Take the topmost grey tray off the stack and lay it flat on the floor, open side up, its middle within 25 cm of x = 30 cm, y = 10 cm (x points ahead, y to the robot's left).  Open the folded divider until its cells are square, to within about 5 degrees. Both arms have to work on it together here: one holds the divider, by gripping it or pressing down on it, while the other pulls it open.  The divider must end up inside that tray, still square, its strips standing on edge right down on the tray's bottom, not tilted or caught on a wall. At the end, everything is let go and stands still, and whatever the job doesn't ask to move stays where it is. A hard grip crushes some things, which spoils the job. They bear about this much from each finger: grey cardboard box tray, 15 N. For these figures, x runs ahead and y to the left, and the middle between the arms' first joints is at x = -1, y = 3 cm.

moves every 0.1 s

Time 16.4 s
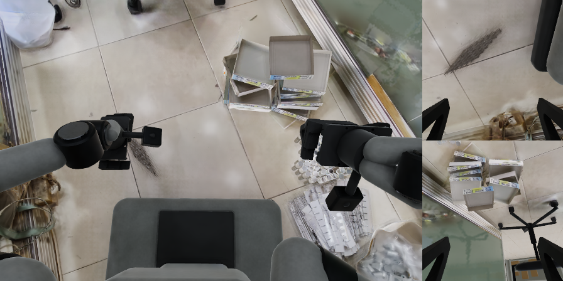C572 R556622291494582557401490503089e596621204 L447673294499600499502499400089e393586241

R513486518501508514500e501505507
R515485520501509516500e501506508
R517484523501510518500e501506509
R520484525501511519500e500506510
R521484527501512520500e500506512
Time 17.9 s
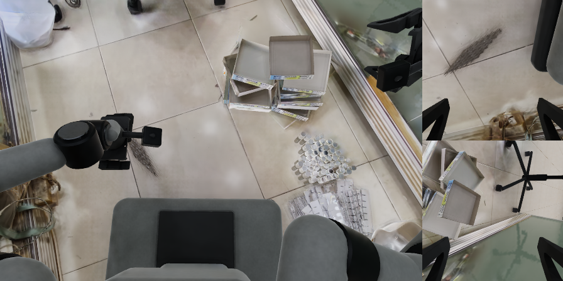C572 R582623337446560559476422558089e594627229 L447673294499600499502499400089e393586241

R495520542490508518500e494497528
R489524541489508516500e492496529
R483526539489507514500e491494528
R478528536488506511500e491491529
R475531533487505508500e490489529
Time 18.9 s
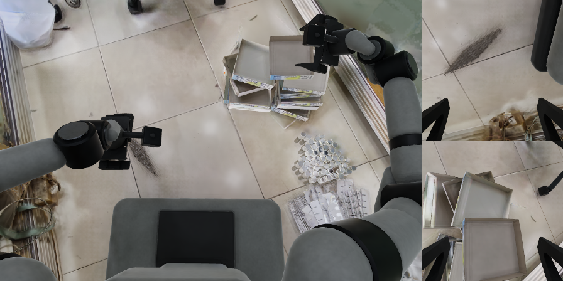C572 R560662363441571537508459591089e585617254 L447673294499600499502499400089e393586241

R482527508490503491500e487482520
R488525506491503490500e486481519
R493522504492503488500e486481517
R498520502493503487500e486481515
R502515502495502487500e487482513
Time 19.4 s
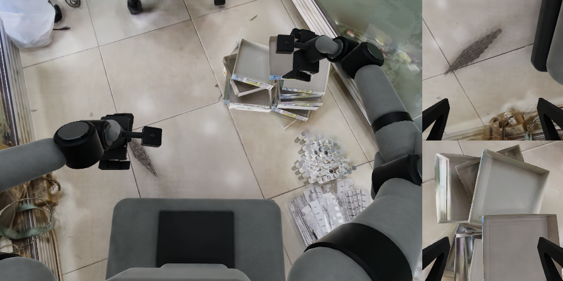C572 R556678362458587525505475597089e579609262 L447673294499600499502499400089e393586241

R509511502496502486500e488483511
R512508502497503486500e489483510
R513505502498503487500e490484508
R514502502499502487500e491486507
R515499503500501488500e492488505
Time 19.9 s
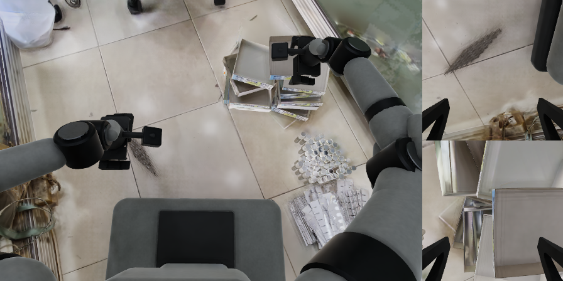C572 R563683360480596519503481598089e574602266 L447673294499600499502499400089e393586241

R514497504501501490500e493490504
R512497504501501492500e494492504
R508497504501501494500e495494503
R504496504501501497500e497496502
R500497504e498498501
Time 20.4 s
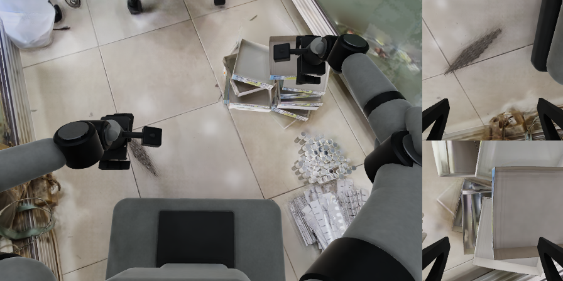C572 R568683360490598518502482598089e572599268 L447673294499600499502499400089e393586241

R500498503
R499499502
R499499502
R499499502
R499499502
R499499502
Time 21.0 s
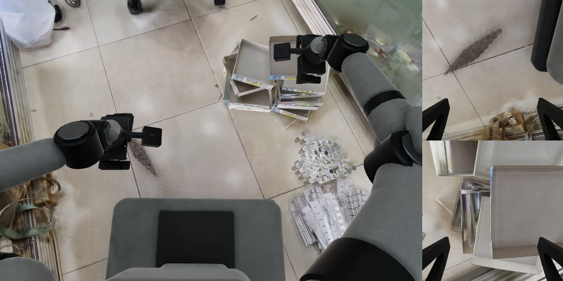C572 R568683361491598519503481598089e572598268 L447673294499600499502499400089e393586241

hold
hold
hold
hold
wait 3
R500504500500500500460 L493512507500502499500
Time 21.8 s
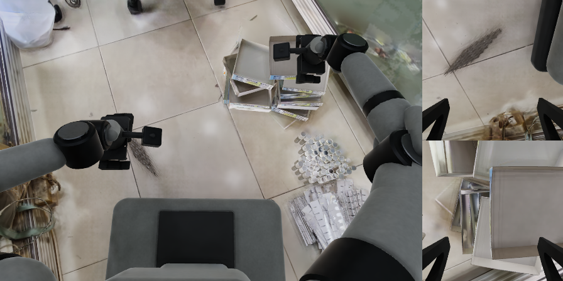C572 R568683361491598519502481598082e571599268 L447674294499600499501499400089e393587241

R500508501499500500460 L487523514500504498500
R498511501498500500460 L482529516500504497500
R495513500498499501468 L483528517500505497500
R493514498497498501484 L482529517500505497500
R494514497497499501500 L482529516500504498500
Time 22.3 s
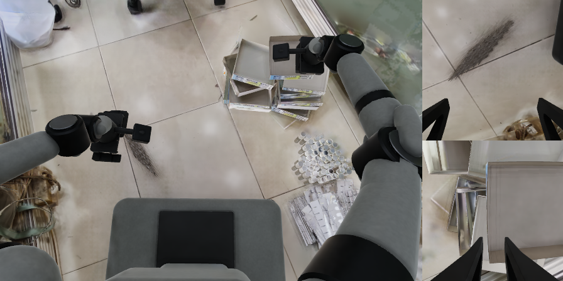C572 R569686363492598519503482598021e568601270 L438687302503600498493499400089e392592241

R494514498 L486529516500505497500
R494514498 L487529517500505497500
R495514498497499501500 L486528517500505497500
R496514499497499501500 L487529516499505497500
R494513498497499501500 L487529516499505496500
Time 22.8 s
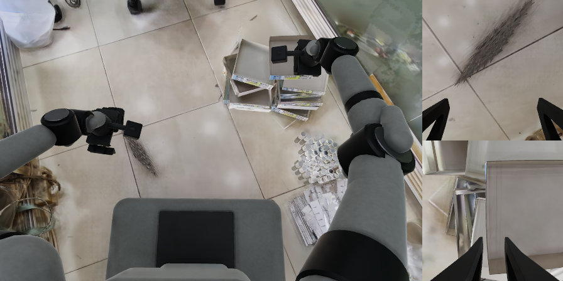C572 R569691364493598517504483598021e564604273 L430701310508600498484499401089e393600245

R493514497497499501500 L487529515500505496500
R494514497497499501500 L487530514499505497500
R496513497 L487531515499505497500
R495513496 L489529515499505497500
R496513496 L489529514499505497500
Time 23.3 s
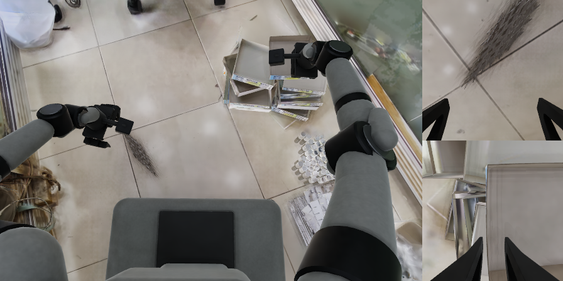C572 R568695364493598516504484599021e561608275 L422714319513599497475500403089e396611250

R497513496 L489530514499506496500
R497513496 L489530514499505496500
R496510496498498502484 L496519506499503498500
R495507496498499502483 L505509499
R496504496499499501493 L506502499
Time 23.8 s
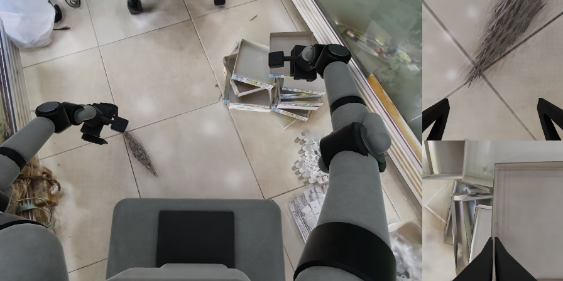C572 R568698364492598515504485599001e560610275 L417723324516599496471500404089e401620254

R497503496 L504501499
R498502498 L503501499
L502501499
R499496499 L502501499
R498492499
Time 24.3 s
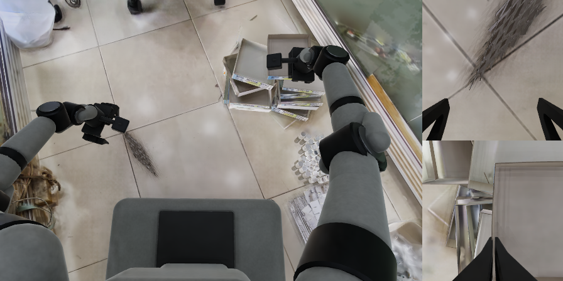C572 R567699363491599514503486599002e560609275 L418723324516599495470500405089e402620254

R500484496
R501478496
R504476498
R506484499
R504489498
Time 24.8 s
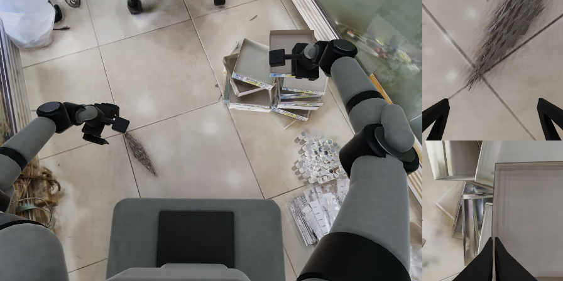C572 R567691361491599515503486599002e565603272 L418723324516599495470500405089e402620254

R500492496
R500492496
R502490498
R502491499
R501494498
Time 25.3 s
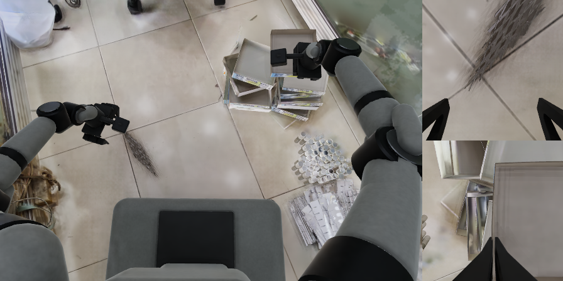C572 R567688359491599514503486599002e569600270 L418723324516599495470500405089e402620254

R500495498
R500494498
R500494499
R500496499
hold
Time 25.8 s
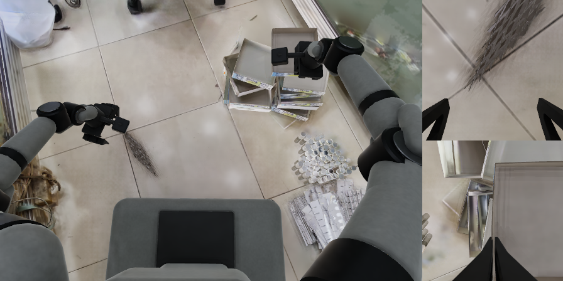C572 R567686358491599515503486599002e570599269 L418723324516599495470500405089e402620254

hold
hold
hold
hold
hold
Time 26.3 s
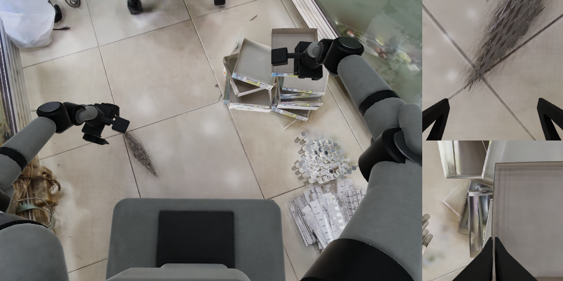C572 R567686358491598515503486599002e570598268 L418723324516599495470500405089e402621254

R494497493 L500515500
R488494486 L500529501
R485493482499493500500 L501533500
R486494482498486499500 L503526501
R486498480497482499500 L501516502
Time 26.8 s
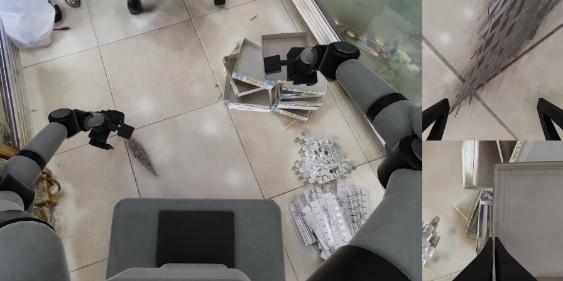C572 R560684351489599512492487599002e574594265 L418735322515599494469499405089e407628256

R483501478497481499500 L498511500
R482501477497480500500 L494506492501493499500
R483500477496480499500 L492502486501487500500
R485500477496481499500 L489500480500484501500
R483501477497481499500 L486500478500482501500
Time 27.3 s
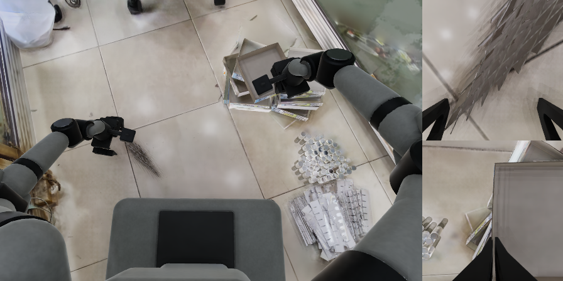C572 R551685340486599503460491591002e576591262 L419737317518598497484500401089e404628252

R483501477497480499500 L488500478500481501500
R483501477497480499500 L491500478500481501500
R483500477497481499500 L494500478500481501500
R483501476496481498500 L495500478500481501500
R484501476496480498500 L495495482500484501500
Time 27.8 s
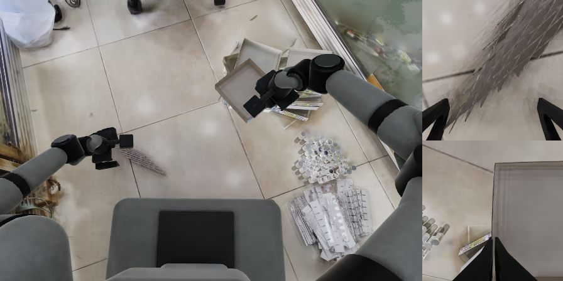C572 R542685329487599494433496574002e576590262 L419737307518598503515500401089e397623245

R483501477497480499500 L495490486500487502500
R482502477497480499500 L493478498501492502500
R482503478497479499500 L491469507501497501500
R482505479497479499500 L487471513503503499460
R483507479497480499500 L486477512505507496460
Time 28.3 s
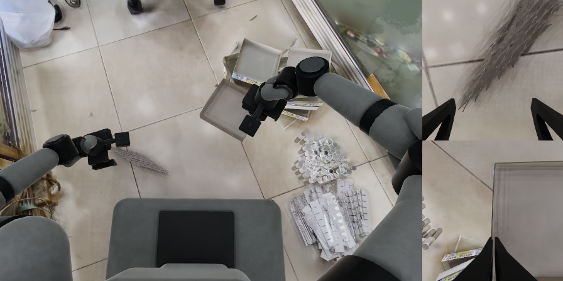C572 R534687319491599487413499549002e575590263 L419727306521598505520500402066e393616242

R483511479496480498500 L488486508506511493460
R484514479496479498500 L485491506506513493460
R485518481497481499500 L483494504506513493471
R489523481497483499500 L485495502506513492485
R491529483497490499500 L486495503506513492500
